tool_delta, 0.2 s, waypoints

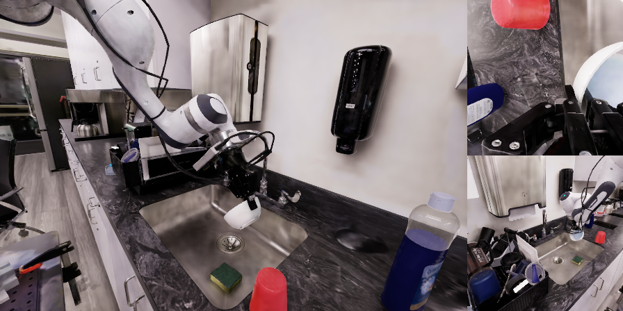R 60 285 474, 39 80 -46, -46 60 65, 6. Camera 420, 1 29 96, 100 -4 0

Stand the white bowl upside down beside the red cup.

R486445522534495489494
